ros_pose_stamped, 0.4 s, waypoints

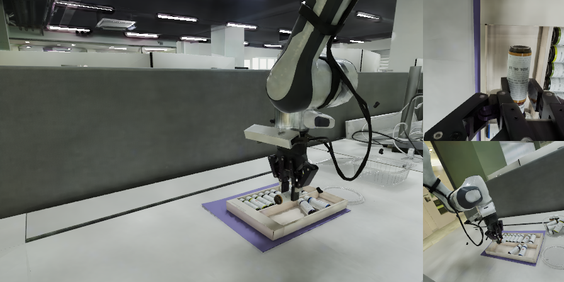R 531 1 77, -1 0 -100, 100 -4 -1, 23. Camera 141 505 350, 80 -55 -22, -57 -82 -1
pose: {position: {x: 0.5315, y: 0.0005, z: 0.0767}, orientation: {x: -0.721, y: -0.693, z: 0.005, w: 0.003}}
gripper: {position: 0.0226}

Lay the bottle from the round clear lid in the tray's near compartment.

pose: {position: {x: 0.5316, y: 0.0007, z: 0.0445}, orientation: {x: -0.724, y: -0.690, z: 0.002, w: -0.001}}
gripper: {position: 0.0003}
